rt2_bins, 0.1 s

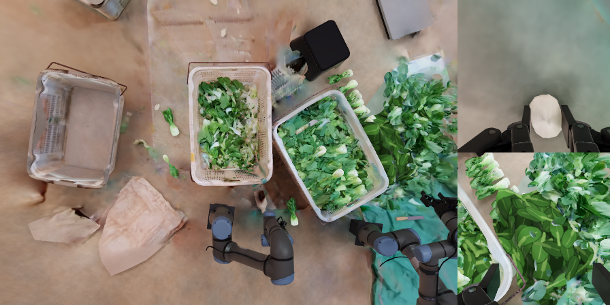R 376 -543 619, 50 1 -87, 1 -100 -1, 88. L -64 76 17, 0 0 -100, 89 -46 0, 31. Camera 565 617 2193, -7 -6 -100, 13 -99 5

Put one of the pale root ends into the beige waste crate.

0 128 128 128 128 128 128 0 135 132 141 128 128 128 255
